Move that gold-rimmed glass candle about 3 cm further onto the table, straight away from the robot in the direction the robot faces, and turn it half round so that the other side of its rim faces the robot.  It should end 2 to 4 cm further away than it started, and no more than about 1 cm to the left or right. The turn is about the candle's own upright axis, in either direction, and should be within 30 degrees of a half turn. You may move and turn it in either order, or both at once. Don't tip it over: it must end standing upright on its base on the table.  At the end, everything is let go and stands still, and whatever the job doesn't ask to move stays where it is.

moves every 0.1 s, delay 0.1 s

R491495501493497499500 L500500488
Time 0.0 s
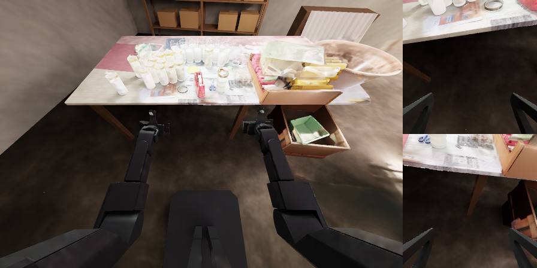C559 R577634350508556582599485500099e584608234 L439636349491556582599515500099e433608231

R483487504487495499500 L501501476
R478473512488493498500 L502501467
R478464518490492498500 L499502464
R479467516489492498500 L498498468
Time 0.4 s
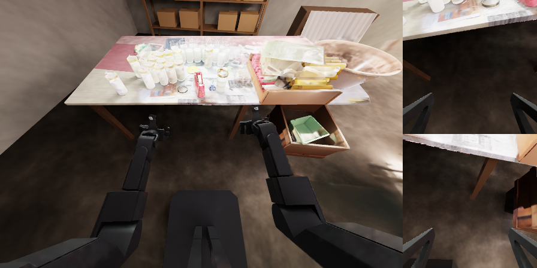C559 R571633348505574567598484510099e584607239 L440637341492557582599515499099e433608224

R481473512488493498500 L498496469
R480475512488493498500 L498497468
R479475512487492498500 L497498467
R476477512486492499500 L497497467
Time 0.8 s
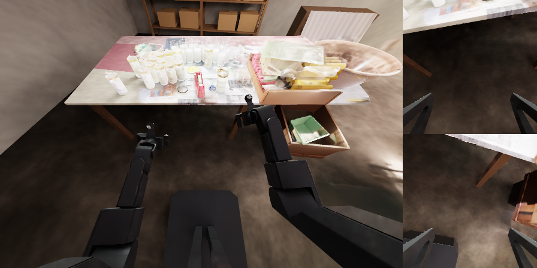C559 R563625350501587550596485524099e584603252 L441637329492557582599515499099e433607213

R478480512486493499500 L497497468
R474483511485493499500 L498497468
R471484509484493499500 L498498468
R496485508486491489500e565410571 L498497470
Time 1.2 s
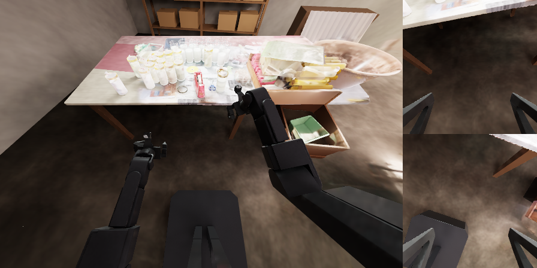C559 R548618351491595529593498537099e587594269 L440637317492557582599516499099e433605201

R509487510488495489500e539420558 L498498474
R502489510491495491500 L498497480
R495496504494497497500 L498496488
R495499502495498498500 L498497489
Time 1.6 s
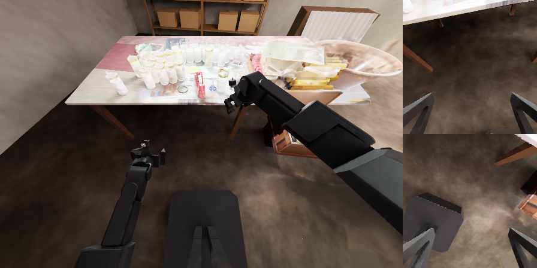C560 R544611350499599513589495545099e598566285 L436636304492557582599515499099e429601188

R493497503495499500500e497477516 L498497489
R496491509497499498500 L498499487
R498487511498499498500 L498499488
R496493506496499499500e496479514 L498498490
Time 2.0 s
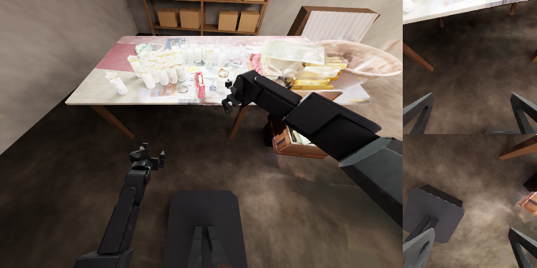C560 R541611349500600505588498548099e597560290 L436636301492557582599516499099e429600185

R494494505497499499500 L498497490
R494492507498499499500 L498498489
R494495505e495481511 L498498492
R497495506e497484509 L499499495
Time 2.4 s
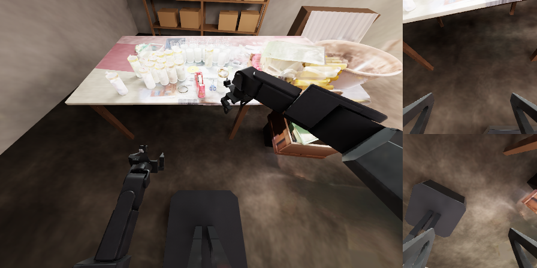C560 R540610349499600499587501549099e596555294 L436636298492557582599515499099e429599183

R502494506 L498498498
R502497505 L499498498
R501497505 L499498498
R501496505 L499498498
R501496504 L498499498
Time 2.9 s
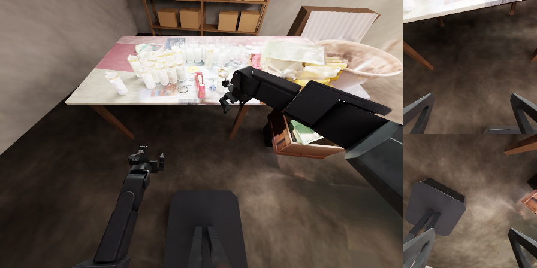C560 R539610349500600499586500550099e595552296 L436635298492557582599515499099e429598182

R501497503 L499500498
R500498502
hold
B505500500
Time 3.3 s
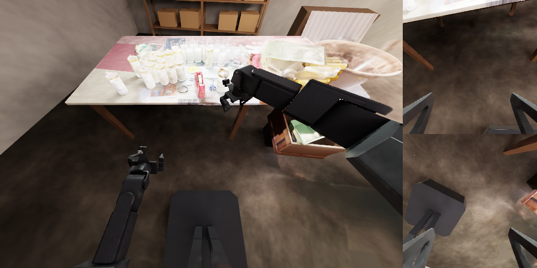C560 R539609350501600499587500550099e595551296 L436635297492556582599515499099e429598182

B510500500
B515500500
B519500500
B520500500
B520500500
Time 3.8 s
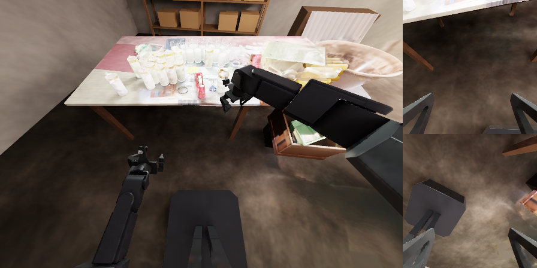C560 R538611353501600499587500550099e595553299 L435637300492557582599515500099e429600184

B520500500
B520500500
B520500500
B520500500
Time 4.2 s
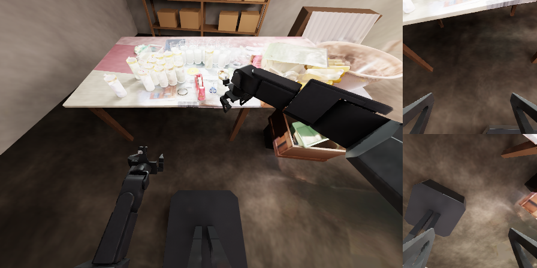C560 R541611355501600499587500549099e596553300 L437637303493557582599515498099e429599188

B521500500
B521500500
B521500500
B520500500
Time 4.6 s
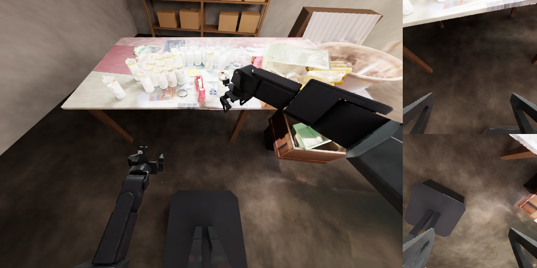C559 R541608353501600499587500550099e597549299 L438634300492557582599515500099e431596184

B520500500
B520500500
B520500500
B520500500
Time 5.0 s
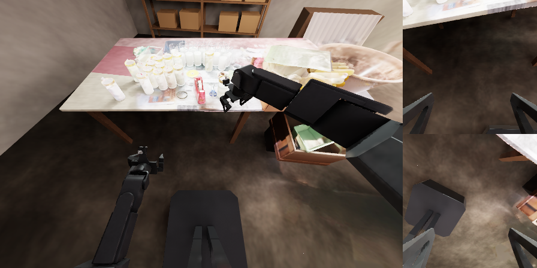C559 R542608354501600499587500549099e597550299 L438634302492557582599515499099e431596186

B520500500
B520500500
B520500500
B520500500
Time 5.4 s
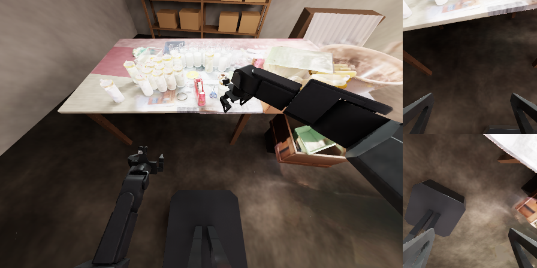C559 R547612356501600499587500549099e603554302 L444638304492557582599515499099e437601188

B521500500
B521500500
B521500500
B520500500
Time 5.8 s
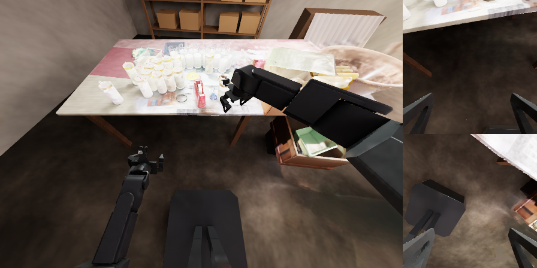C560 R544608354501600499587500549099e599550299 L440634302493557582599515498099e432597186

B520500500
B520500500
B520500500
B520500500
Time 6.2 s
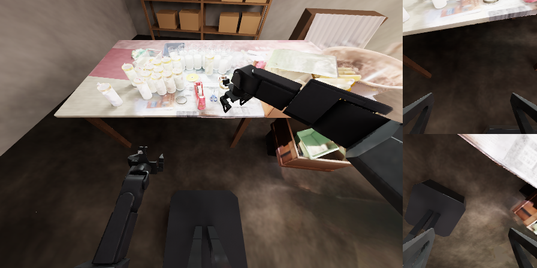C559 R541610352501600499587500549099e596552298 L437636300492557582599515499099e430599184

B520500500
B520500500
B520500500
B520500500
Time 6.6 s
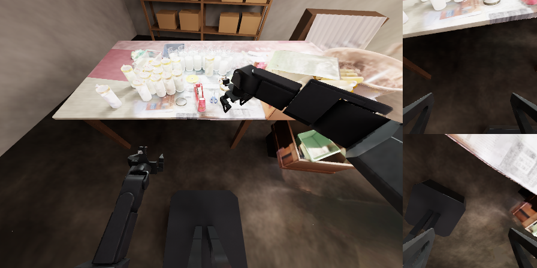C560 R540610355501600500586500551099e597552301 L438636300491557582599515501099e433599184

B521500500
B521500500
B521500500
B520500500
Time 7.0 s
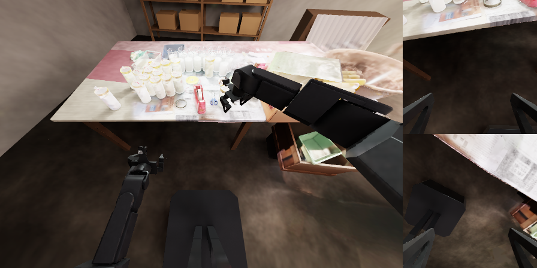C560 R540614349501600499587500549099e596556294 L437640296492557582599515499099e429603180

B520500500
B520500500
B520500500
B520500500
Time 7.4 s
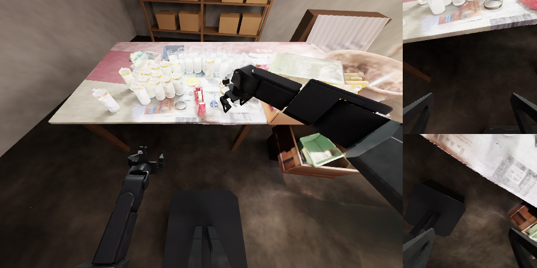C559 R542608357501600499587500549099e598550302 L439635305492557582599515499099e431597189

B520500500
B520500500
B520500500
B520500500
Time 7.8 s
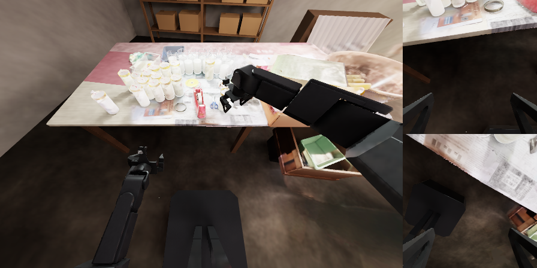C560 R541611352501600499587500549099e597553297 L438637300493557582599515499099e430600184

B521500500
B521500500
B521500500
B520500500
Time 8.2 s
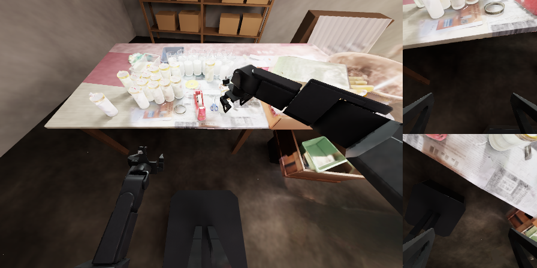C560 R540608353501600499587500550099e596550299 L437634300492557582599515499099e430597185

B520500500
B520500500
B520500500
B520500500
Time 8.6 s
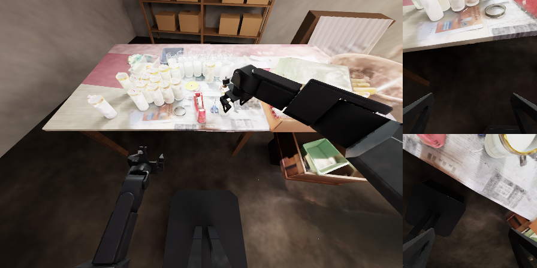C559 R541607356501600499587500550099e597549302 L438633303492557582599515500099e431596187

B520500500
B520500499
B520500500
B520500500
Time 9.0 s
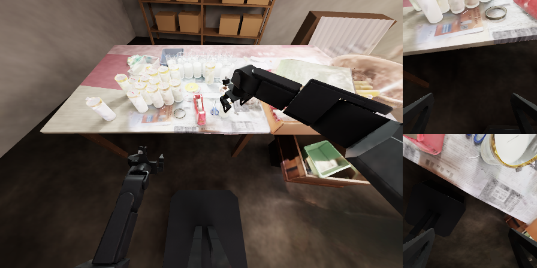C559 R544606354501600499587500549099e599548300 L440632302492557582599515499099e433595186

B521500500
B521500500
B521500500
B520500500
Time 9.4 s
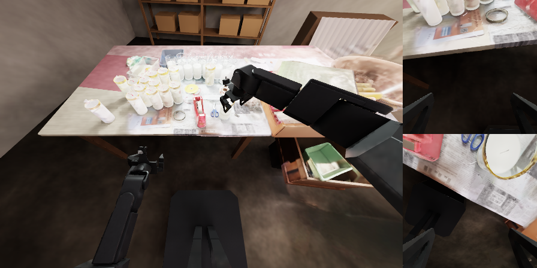C559 R541608353501600499587500549099e597550299 L438634301492557582599515499099e430597185

B520500500
B520500500
B520500500
B520500500
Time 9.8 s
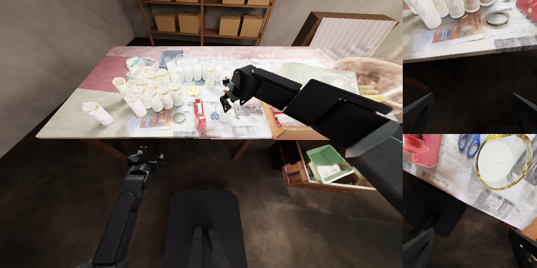C559 R542614351501600499587500549099e598556296 L439640298492557582599515499099e432603182

B520500500
B520500500
B520500500
B521500500
